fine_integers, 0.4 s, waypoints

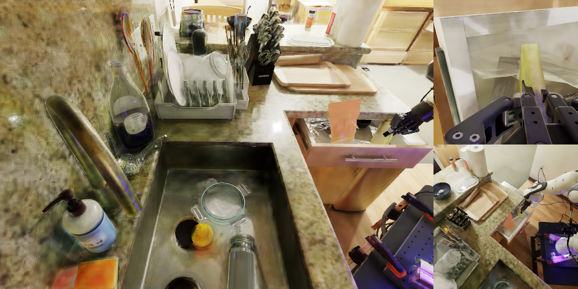R 378 -373 -60, 32 37 -87, 58 65 49, 11. Camera 267 618 494, 58 -44 -68, -59 -81 2
37772,-37278,-6049,10205,26935,7096,1076

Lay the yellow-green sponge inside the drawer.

38566,-37032,-6994,9868,26693,7680,16
